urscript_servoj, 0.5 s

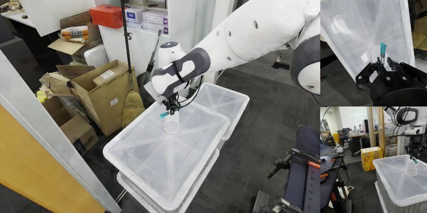R joints 9 60 -20 -79 24 135 94, 715 -85 130, 0 0 -100, 91 -41 0, 34. Camera 389 405 729, 45 -56 -70, -81 -58 -5
servoj([0.1593, 1.0549, -0.3559, -1.3784, 0.4259, 2.3575, 1.6408])
rq_move(156)

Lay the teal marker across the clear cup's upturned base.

servoj([0.1610, 1.0502, -0.3583, -1.3811, 0.4233, 2.3467, 1.6422])
rq_move(126)
